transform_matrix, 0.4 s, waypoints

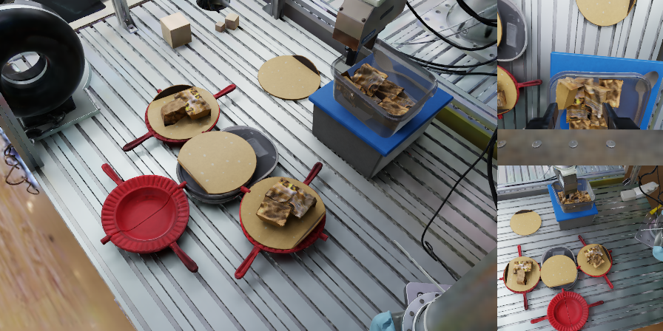R 475 -166 232, 0 -1 -100, 12 -99 1, 53. Camera 141 399 729, 44 -39 -81, -65 -76 2
matrix: 0.993 0.119 0.002 0.475 0.119 -0.993 -0.007 -0.166 0.001 0.007 -1.000 0.232; gripper: 0.053

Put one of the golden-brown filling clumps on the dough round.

matrix: 0.994 0.112 0.001 0.459 0.113 -0.994 -0.006 -0.196 0.001 0.006 -1.000 0.231; gripper: 0.055
